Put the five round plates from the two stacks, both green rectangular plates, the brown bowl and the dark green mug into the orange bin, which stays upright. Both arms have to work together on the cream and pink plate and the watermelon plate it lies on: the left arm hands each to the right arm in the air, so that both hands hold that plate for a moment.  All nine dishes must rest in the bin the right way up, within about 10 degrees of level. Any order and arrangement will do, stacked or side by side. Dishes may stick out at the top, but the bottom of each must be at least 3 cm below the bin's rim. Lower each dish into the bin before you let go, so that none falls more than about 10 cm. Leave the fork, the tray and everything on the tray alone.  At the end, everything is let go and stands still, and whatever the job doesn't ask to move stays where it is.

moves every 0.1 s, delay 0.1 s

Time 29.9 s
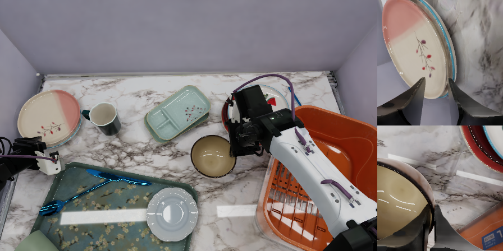C563 R530671314477593529596517521006 L382682327528564571502574433032

R496493501
R499495501
R500497500
R500498500
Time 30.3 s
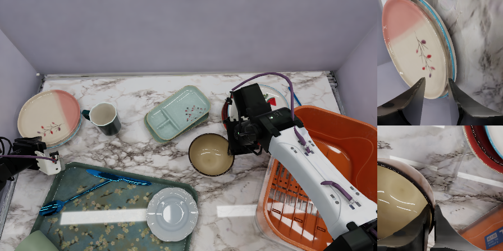C563 R529670314477593530596518521006 L382682327528564571502574433032

R500498500
R500498500
R500498500
R500498500
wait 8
R504484495499499500495
R507470489497499499495
R513450489499498500495
R518434491503497501495
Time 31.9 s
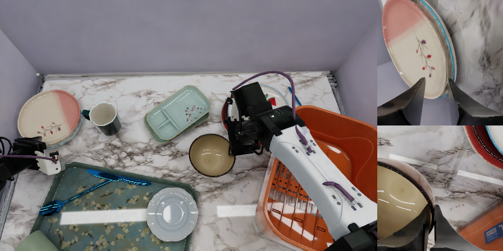C563 R530665313477593528596517520006 L382682327528564571502574433032

R529431488505496502495
R539434486506495501495
R549446481505495500495
R553456477504494498495
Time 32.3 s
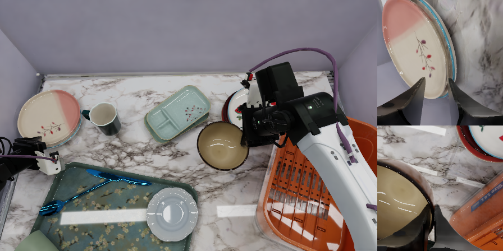C563 R538643312474589537595518524006 L382682327528564571502574433032

R549470475502494498495
R544478474501494498495
R539485476500494498495
R537492474498493498495
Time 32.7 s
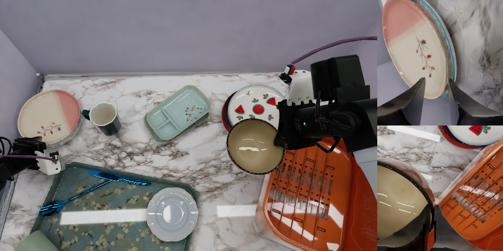C563 R553631306475587543595515527006 L382682327528564571502574433032

R537498472497494497495
R537501472496494497495
R537504470497494497495
R537504470497494498495
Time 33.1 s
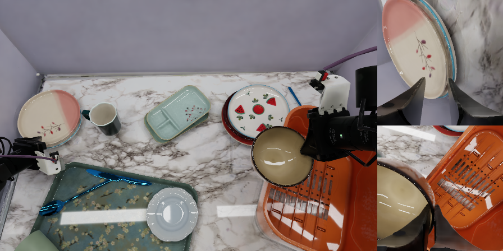C563 R565627298476587544595511529006 L382682327528564571502574433032

R534507471497495498495
R531515471497496498495
R528525472497496498495
R523529476497496499495
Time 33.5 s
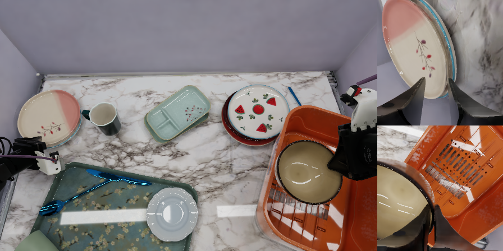C563 R576628288479588543595509529006 L382682327528564571502574433032

R516535485498497500495
R509541494
R504546498499498501495
R502549500498498501495
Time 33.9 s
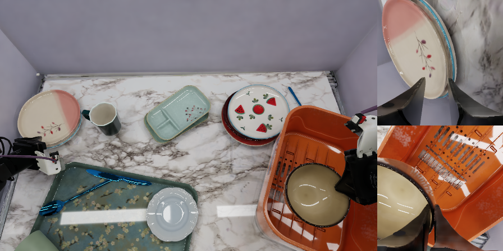C563 R580639280480589540595508529006 L382682327528564571502574433032

R501548503498498501495
R501546505498498501495
R500546504497498501495
R500542504497498501495
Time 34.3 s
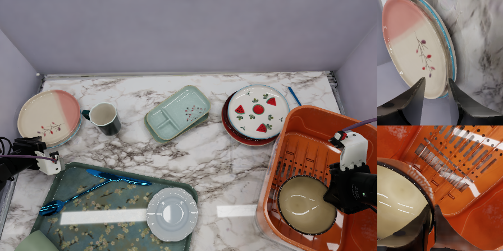C563 R580652279479590537595510529006 L382682327528564571502574433032

R499539503497498501495
R500527503497499501495
R500524502497499501495
R500523501497499501495
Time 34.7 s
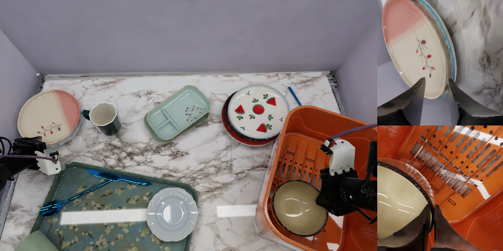C563 R580659279479591537595510529006 L382682327528564571502574433032

R499527499496499501495
R499526496494499501495
R499523496494499501495
R499521496494499501495
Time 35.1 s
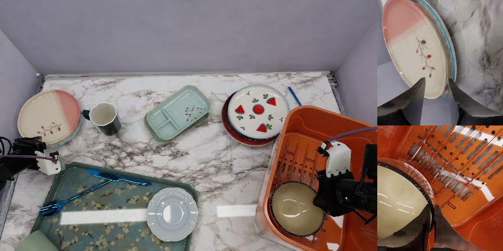C563 R580662279479591536595510529006 L382682327528564571502574433032

R499523495494498501495
R498524494493498502495
R498523494493498502495
R498520495493499502495
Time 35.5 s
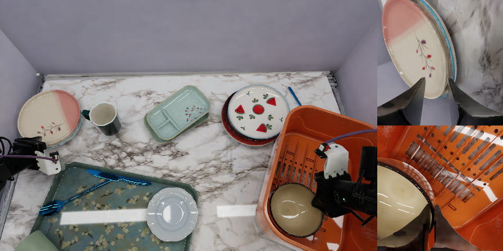C563 R580665278479591536595511529006 L382682327528564571502574433032

R498517496494499501495
R498516496494499501495
R499517496494499501495
R498517495493498501495
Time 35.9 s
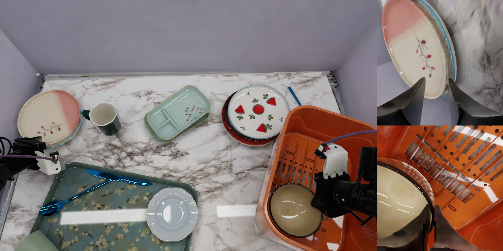C563 R580666278479591536595511529006 L382682327528564571502574433032

R498515495494499501495
R499509497496499501495
R499503498
hold
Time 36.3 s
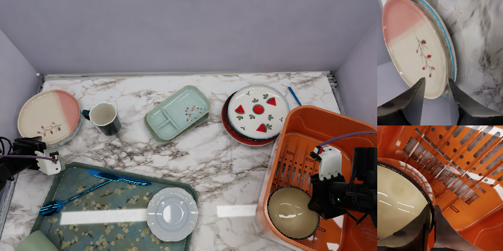C563 R579669277478593531595513529006 L382682327528564571502574433032

hold
R500504502
R501510504500500502495
R501514504
R501516502
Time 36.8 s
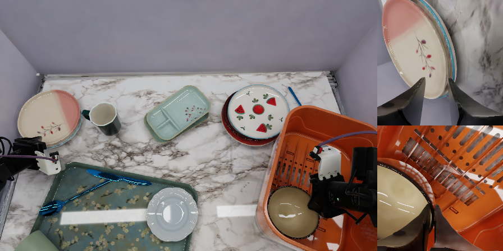C563 R580671278478593530595513530006 L382682327528564571502574433032

R500513501499500502495
R500510501
R500506501
R500504499
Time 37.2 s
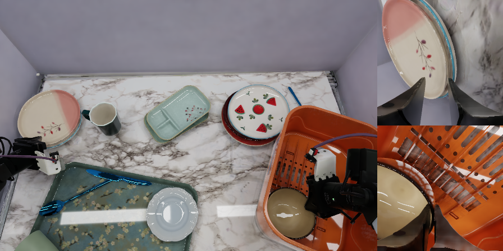C563 R579675278477593529594514530006 L382682327528564571502574433032

R499502497499501502515
R499501496498501502514
R499493494497501502513
R502486492496501501500
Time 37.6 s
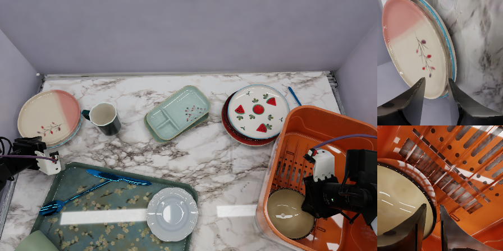C563 R579675278475592529594516531019 L382682327528564571502574433032

R504477492496501501500
R506469494
R498462501500495498500
R489458506502489497500
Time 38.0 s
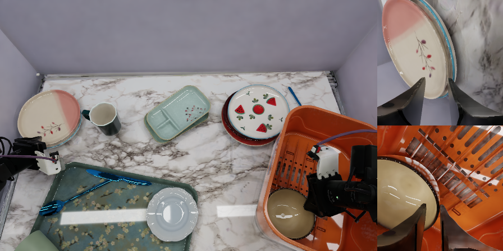C563 R579668278474592528594517531019 L382682327528564571502574433032

R479455514505482495500
R472456519506477494500
R472463521506476493500
R475470522505476493500
